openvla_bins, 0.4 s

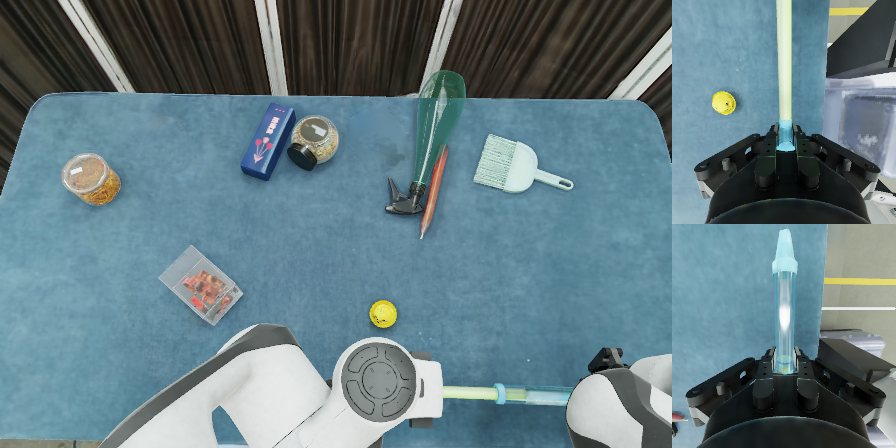R 397 270 715, -4 37 93, -3 93 -38, 26. L 44 257 717, 2 36 93, -5 93 -36, 18. Camera 844, 1 -36 -93

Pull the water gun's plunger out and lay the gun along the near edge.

136 138 142 128 127 124 0 135 144 141 129 127 125 0
